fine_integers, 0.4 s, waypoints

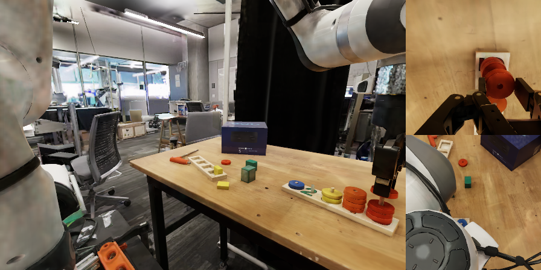R 528 -272 81, -1 1 -100, -100 6 1, 35. Camera 64 -299 254, 62 75 -21, 77 -64 -2
52793,-27212,8101,21493,-22907,-144,3546

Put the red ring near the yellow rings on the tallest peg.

52793,-27212,7901,21464,-22928,1,0
